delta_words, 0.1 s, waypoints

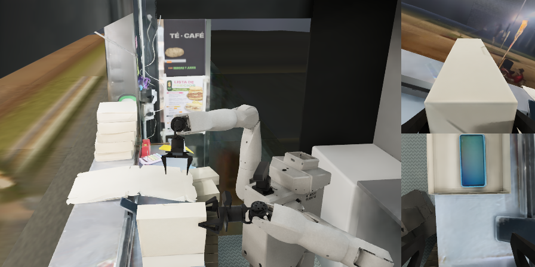R -105 711 1453, -3 91 -42, -100 -6 -5, 89. L 0 722 1126, -100 0 -9, -9 -34 94, 71. Base. Head -52 9. Camera 980, 0 34 94, 100 0 0

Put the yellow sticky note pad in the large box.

R left 70 up 22 away 89 cw 1 tipleft 1 open 1 L near 1 tipaway 0 open 1 B500500500
